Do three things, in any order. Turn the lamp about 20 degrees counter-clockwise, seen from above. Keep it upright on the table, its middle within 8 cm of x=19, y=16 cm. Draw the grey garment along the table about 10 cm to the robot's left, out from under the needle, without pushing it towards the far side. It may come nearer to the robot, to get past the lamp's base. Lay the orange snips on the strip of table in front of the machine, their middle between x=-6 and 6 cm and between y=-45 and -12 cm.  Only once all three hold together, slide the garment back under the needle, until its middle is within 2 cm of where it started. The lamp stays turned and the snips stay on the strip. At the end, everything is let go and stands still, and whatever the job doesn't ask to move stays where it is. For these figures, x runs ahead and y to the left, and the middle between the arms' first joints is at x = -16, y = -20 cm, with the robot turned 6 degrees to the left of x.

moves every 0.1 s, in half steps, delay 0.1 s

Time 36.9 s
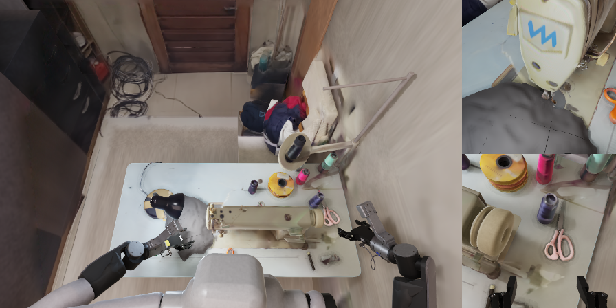C562 R609751306482583553593497536070e611723196 L453792306560571538554500416058e374696230

hold
hold
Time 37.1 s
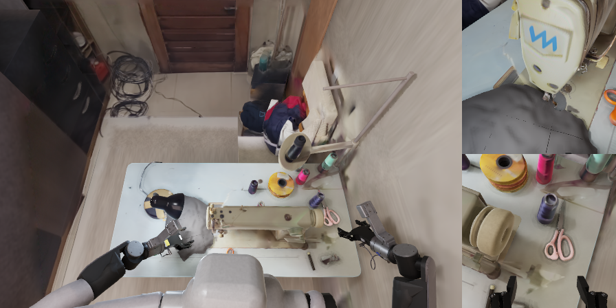C562 R609751306482583553593497536070e611723196 L453791306560571539554500416059e374695229

hold
hold
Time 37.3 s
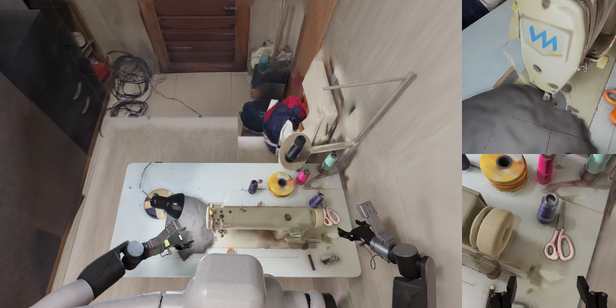C562 R609751306482583553593497536070e611723196 L453791306560571539554500416059e374695229

hold
hold
